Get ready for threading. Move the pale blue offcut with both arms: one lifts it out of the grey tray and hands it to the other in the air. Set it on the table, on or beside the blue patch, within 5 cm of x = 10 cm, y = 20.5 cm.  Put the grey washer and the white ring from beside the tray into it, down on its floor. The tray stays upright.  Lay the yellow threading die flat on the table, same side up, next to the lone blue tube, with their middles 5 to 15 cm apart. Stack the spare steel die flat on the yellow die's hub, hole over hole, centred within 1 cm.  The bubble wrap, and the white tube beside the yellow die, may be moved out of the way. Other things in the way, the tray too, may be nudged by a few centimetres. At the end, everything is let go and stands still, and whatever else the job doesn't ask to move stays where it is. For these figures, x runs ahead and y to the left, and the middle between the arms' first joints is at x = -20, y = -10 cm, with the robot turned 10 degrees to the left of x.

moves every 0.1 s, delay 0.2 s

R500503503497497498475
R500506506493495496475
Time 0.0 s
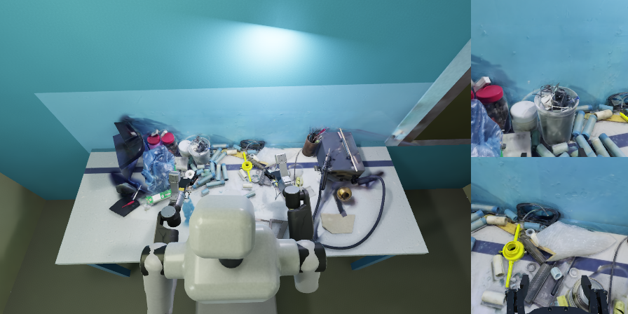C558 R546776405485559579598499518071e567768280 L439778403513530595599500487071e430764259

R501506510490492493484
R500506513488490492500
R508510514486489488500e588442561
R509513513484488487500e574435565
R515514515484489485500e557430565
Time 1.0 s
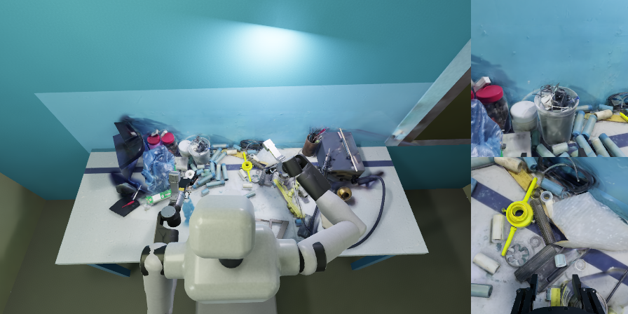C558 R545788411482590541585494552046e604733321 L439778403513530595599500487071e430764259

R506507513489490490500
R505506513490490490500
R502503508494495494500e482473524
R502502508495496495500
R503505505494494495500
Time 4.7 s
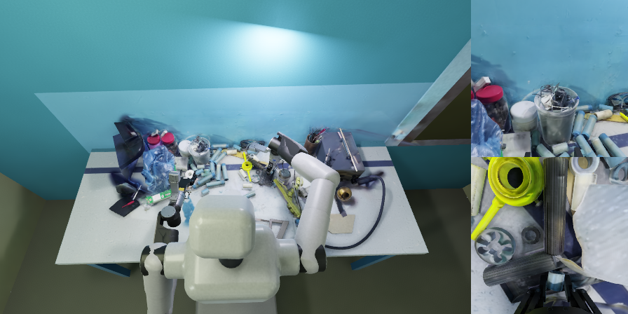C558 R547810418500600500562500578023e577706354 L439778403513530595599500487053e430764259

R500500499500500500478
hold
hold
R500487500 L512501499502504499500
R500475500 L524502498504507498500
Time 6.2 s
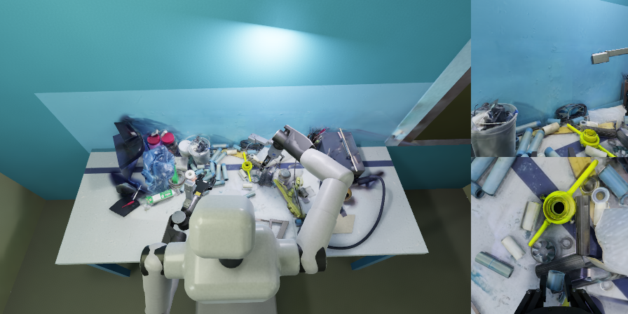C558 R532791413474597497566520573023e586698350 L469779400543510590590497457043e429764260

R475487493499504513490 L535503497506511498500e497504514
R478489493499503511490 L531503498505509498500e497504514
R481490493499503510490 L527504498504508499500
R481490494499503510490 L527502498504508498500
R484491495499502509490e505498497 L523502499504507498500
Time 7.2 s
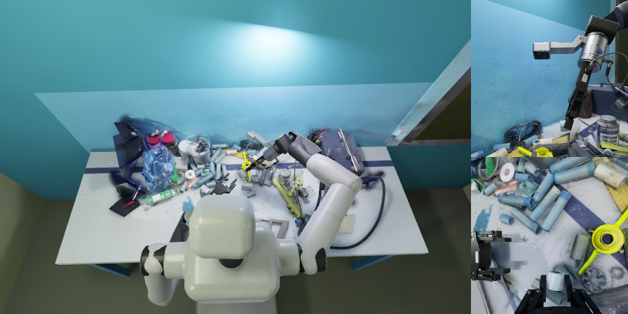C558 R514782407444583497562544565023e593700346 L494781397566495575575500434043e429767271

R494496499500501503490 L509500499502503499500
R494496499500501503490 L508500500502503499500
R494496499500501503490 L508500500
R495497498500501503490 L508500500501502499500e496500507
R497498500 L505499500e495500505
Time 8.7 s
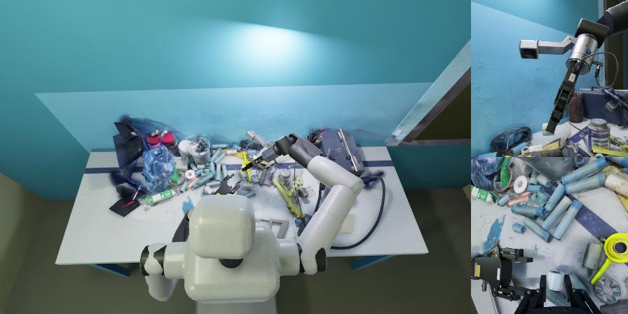C558 R510780406437578498560550563023e594702345 L500781397570491571571501430041e430768275

L514496516500501499500
L512497513
L509497510e498500513
L508498507e496500511
L506500505
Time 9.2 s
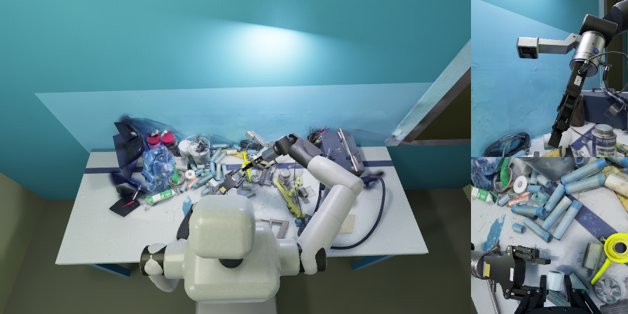C558 R510780406437578498560550563023e594702345 L506780404571491570570501429036e433769282

L505499505
L506499506
L507499506
L506499505e497499508
L504499503e496499506
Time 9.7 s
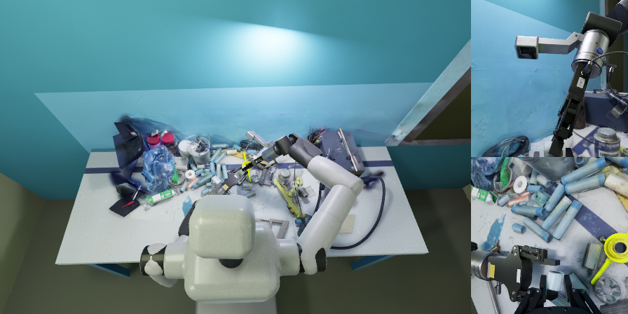C558 R510780406437578498560550563023e594702345 L509780407571491570570501429036e433769286

hold
hold
hold
hold
L500500500500500500464
L500500500500500500464
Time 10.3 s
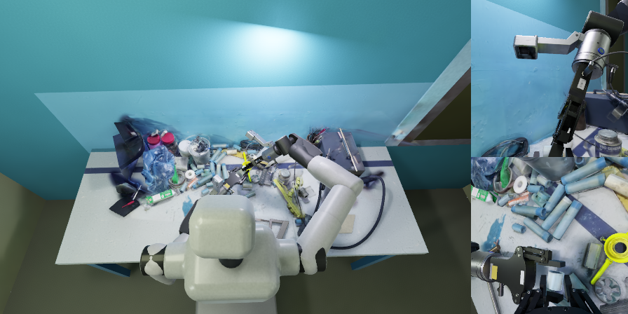C558 R510780406437578498560550563023e594702345 L510779408571491570570501429036e432769288

L500500499500500500478
R500500499500500500481 L500500500500500500480
R500500499500500500481 L500500500500500500480
R500500499500500500481 L500500500500500500480
hold
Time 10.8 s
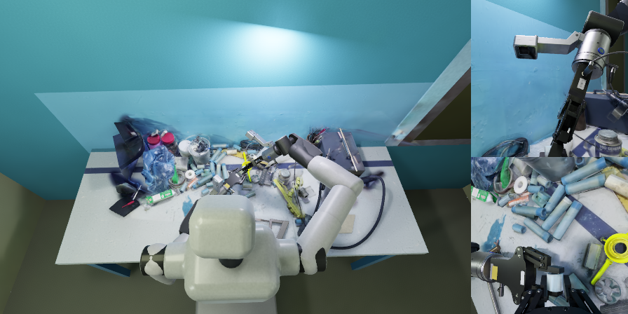C558 R510779406437578498560550563021e594702345 L510779408571491570570501429021e432769288

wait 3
R500500500500500500540
R500500500500500500540
R500500500500500500540
R500500500500500500524
R507494503500501500511 L491501492
R513487506500502499500 L482502484e481497485
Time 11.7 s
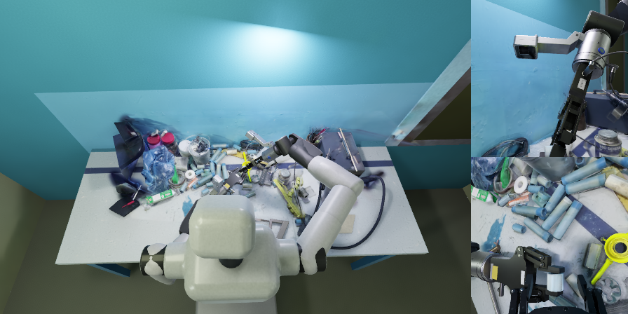C558 R510779406437578498560549563064e594701345 L510779408571491570570501429020e431769288

R511491510500508496500 L473506480495499504490e473495477
R505499511500513494500 L471508480491498507490
R501502505500510496500 L477503485493498505490
R500506506500510495500 L476504486492498506490
R500508510500513494500e496497503 L471505485490498508490
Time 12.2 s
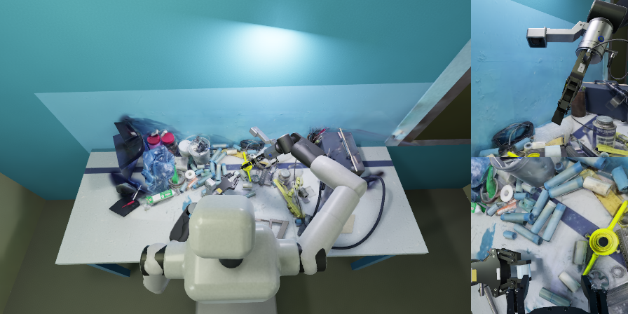C558 R514777410442581505570546554070e596700343 L500782401570500572572499430020e423767280

R497506507500509496500e495496504 L475503488492498506490
R499507508500509495500 L475504488492498506490
R499508512500513494500 L470506485489497508490
R497507508500510495500 L474504488491498507490
R497508507500510495500 L476502488492498507490
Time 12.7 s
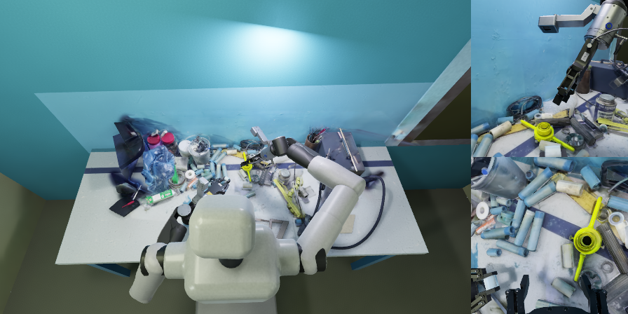C558 R514781415452586516584539537070e595700344 L486785395565521573575497434020e413762271

R498510510500513494500 L471505486490497508490
R498508507500510495500e492512505 L475503488492498506490
R498508507500510495500e491517504 L475504488491498507490
R497510509499513495500 L471506486489498508490
R496509506499510496500 L476502489492498506490
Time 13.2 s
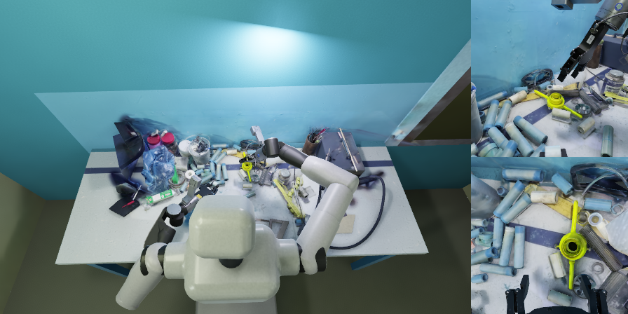C558 R515785420466591525594530518070e591702347 L472787389558541570578496438020e405757266

R497508508500510495500 L475503488492498507490
R499510510500513494500e485523505 L471506486490498508490
R497509506500510495500e487527502 L475504490492498507490
R495512503499511497500 L475503489491498507490
R499513506499513495500 L471505486489497508490
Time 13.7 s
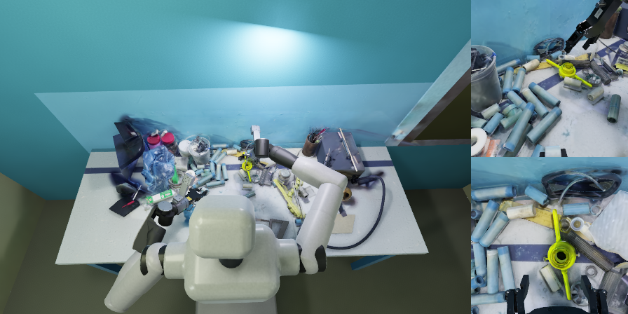C558 R515789424482593531598520498070e584709350 L458790382548560564582496442020e398751264

R498510505499510496500e482520503 L475503490492498506490
R498511505500511495500e480524501 L476507490492498507490
R497516503499514495500 L473512488489497509490
R496513501499510496500 L480508492492498506490
R498509502500509496500 L485509496494499505490
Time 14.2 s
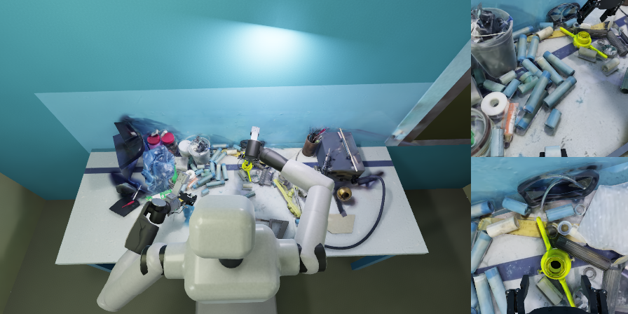C558 R515794427497595533596511476070e576718352 L444795376536577553585497447020e393748265

R500509503500510495500e481515500 L486514495492498505490e490494512
R499510502499508496500e481516499 L488513496493498505490e490494512
R496510499499507499500 L489510497495499505490
R499506500500504498500 L494507498497500502490
R499504500500503498500 L496506499497500502490
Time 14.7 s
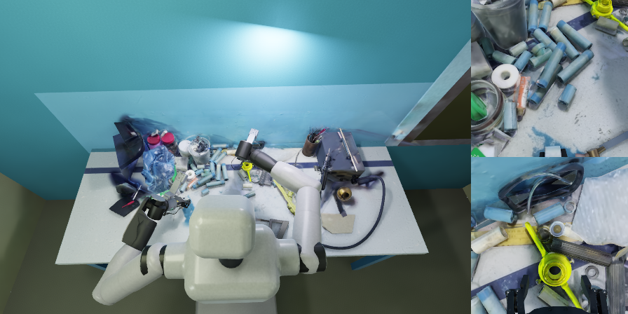C558 R515799428509595531592504460070e566723353 L436800373526586544587499451020e390745269

R501504501500504498500 L496507499497500502490
R501504501500504498500 L497506499498500502490e493494507
R500504501500503498500 L496507499497499502490e492493508
R500504501500503498500e491508498 L496507499497500502490
R501504500500504498500e491508498 L496506499498500502490
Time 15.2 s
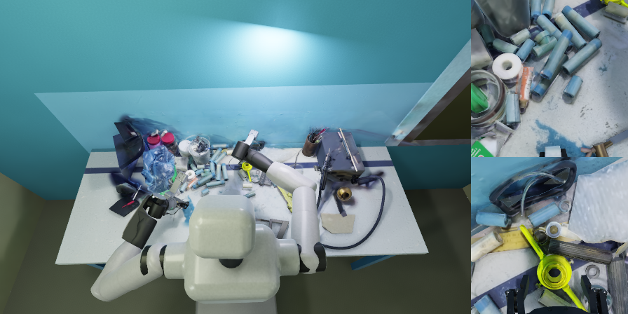C558 R515801428514594530589501454070e562724353 L434804372522589540587499452020e388744272

R498505498 L498504499
R499502500 L499502499
Le495495503
Le495495503
hold
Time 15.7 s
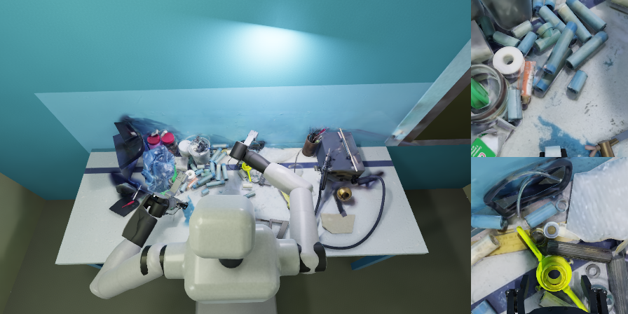C558 R515802428517594530587500451070e559726353 L433805372521590538588500452020e387744274

hold
hold
hold
R499508499 L501504500
R499514499 L500507500
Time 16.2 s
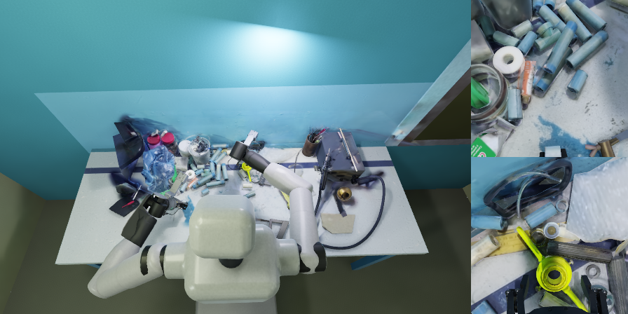C558 R515802429517594530587499451070e559727353 L432806372520590538588500452020e386742274

R499516497 L500507500
R500510498 L500504500e493492505
R500508499 L501504500e491490507
R501508500 L497504500
R501509499 L499504500
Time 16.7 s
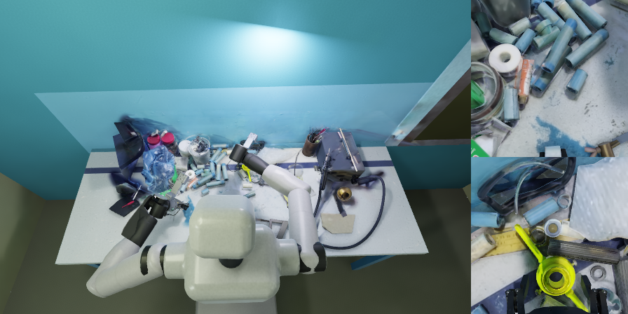C558 R514807428517594530587500451070e558728352 L433808372521590538588500452020e385741275

R500509499 L499504500
R500509499 L500504500e493492506
R500508499 L500504500e492490507
R501505499 L497502500
R500503499
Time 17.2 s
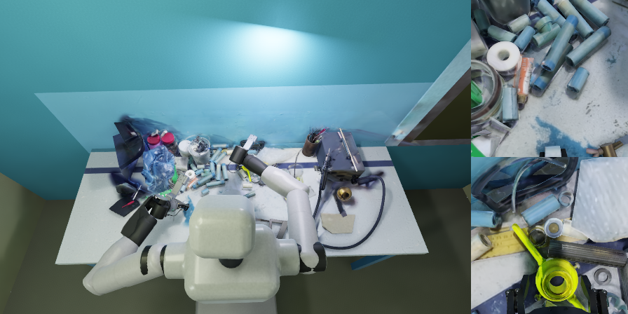C558 R514811428517594530587500450070e556729352 L433810372521590538588500452020e383739277

R500501500
hold
hold
hold
R500500500500500500460 L500502500
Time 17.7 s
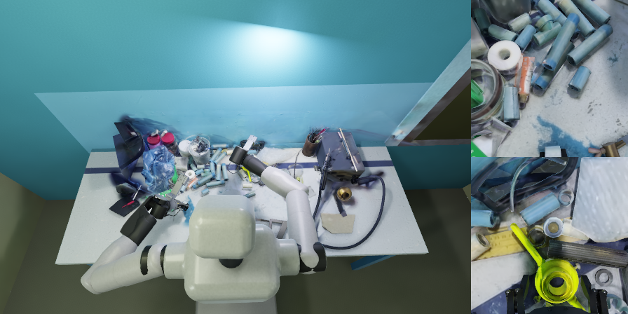C558 R514812428517594530587500450070e556730352 L433810372520590538588500452020e382738277

R500500500500500500460 L500503500
R500500500500500500460 L500504500
R500500500500500500460 L500503500e495494506
R500500500500500500460 L501503500e494492507
R500500500500500500460 L498504501
